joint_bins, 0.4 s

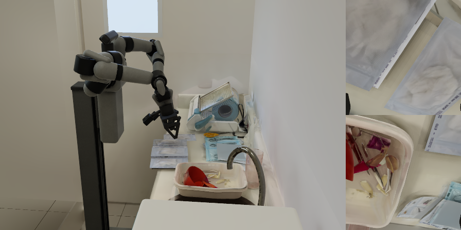R joints -50 100 -43 -130 -79 -60 -10, 335 -317 223, 25 7 -97, -25 97 1, 89. L joints -74 50 -100 -132 -33 28 -63, 294 58 99, 17 4 -99, -55 83 -5, 82. Camera 463 -1760 829, -8 94 -34, 100 9 0

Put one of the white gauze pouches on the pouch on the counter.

128 128 128 128 128 128 128 252 118 106 121 137 110 98 129 233
